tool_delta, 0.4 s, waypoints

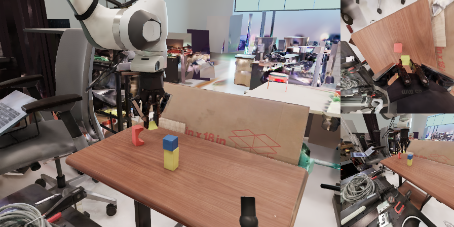R -59 287 695, -3 100 0, 84 3 54, 29. Camera 369, 0 34 94, 100 0 0

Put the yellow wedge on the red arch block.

R531481480497498502471
